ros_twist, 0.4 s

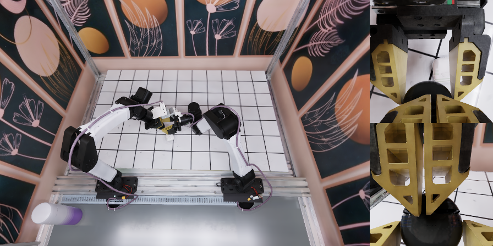R 282 87 101, -28 96 -1, 96 28 -3, 50. L 275 94 131, 11 -49 -87, -96 -26 3, 0. Camera -186 -53 947, 49 2 -87, 1 -100 -2

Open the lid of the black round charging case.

right_twist: {linear: {x: 0.000, y: 0.001, z: 0.000}, angular: {x: 0.00, y: 0.00, z: 0.00}}
right_gripper: {position: 0.037}
left_twist: {linear: {x: -0.006, y: 0.025, z: 0.016}, angular: {x: 0.00, y: -0.01, z: 0.00}}
left_gripper: {position: 0.000}
